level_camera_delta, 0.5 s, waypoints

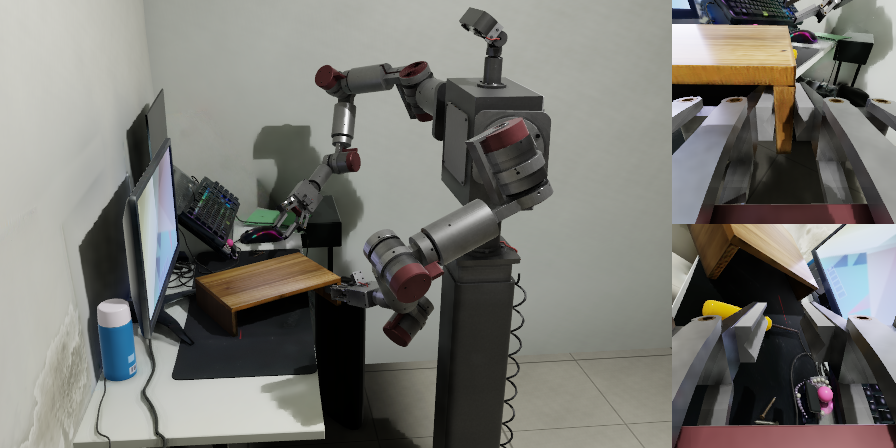R -155 755 2018, -39 33 -86, -67 -74 2, 30. L -7 815 1756, -55 26 80, 82 0 57, 13. Camera 856, 0 34 94, 100 0 0

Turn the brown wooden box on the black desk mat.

R528513446506465561501 L500500500500500500487
